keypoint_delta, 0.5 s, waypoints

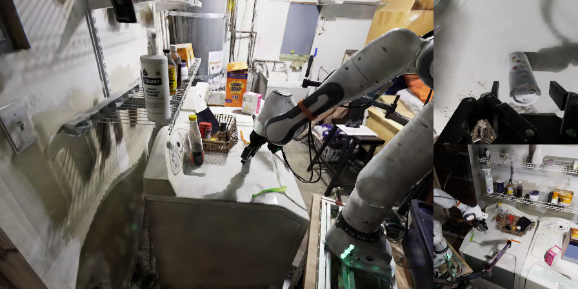R 171 552 773, -21 97 15, -62 -1 -79, 70. Camera 630, 3 53 85, 100 -6 0

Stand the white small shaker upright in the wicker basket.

R499504501491499489513502515
